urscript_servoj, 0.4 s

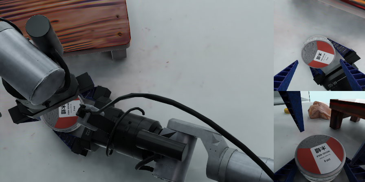R joints -32 -13 66 -64 -17 -8 -82, 347 176 13, 44 85 -29, 89 -46 0, 93. L joints -41 39 -35 -98 52 100 23, 348 174 71, 1 0 -100, 34 -94 0, 103. Camera 171 29 857, 23 -3 -97, -13 -99 0
servoj([-0.5583, -0.2189, 1.1473, -1.1084, -0.3041, -0.1345, -1.4232]) # right
rq_move(26) # right
servoj([-0.7182, 0.6821, -0.6117, -1.7132, 0.8996, 1.7401, 0.3976]) # left
rq_move(0) # left

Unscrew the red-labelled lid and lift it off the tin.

rq_move(126) # right
servoj([-0.7408, 0.7177, -0.7028, -1.6724, 0.9310, 1.6471, 0.3804]) # left
